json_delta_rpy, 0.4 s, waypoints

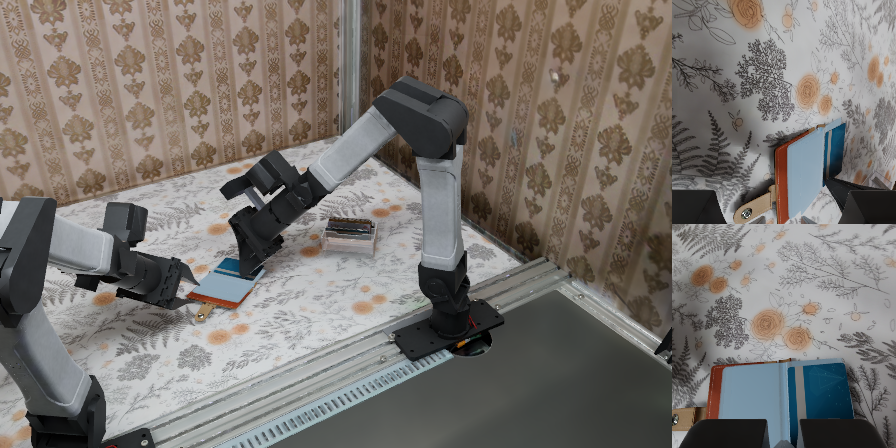R 288 -44 28, 39 59 -71, 63 -73 -26, 0. L 241 72 59, 48 -47 -74, 48 -56 68, 29. Camera -630 252 762, 74 -39 -55, -47 -88 0

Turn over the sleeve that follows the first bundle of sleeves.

{"right": {"position": {"x": 6.0, "y": 4.3, "z": 13.8}, "rotation": {"roll": 1.7, "pitch": -1.9, "yaw": -0.1}}, "left": {"position": {"x": 0.1, "y": -0.1, "z": 0.1}, "grip": 0.41}}
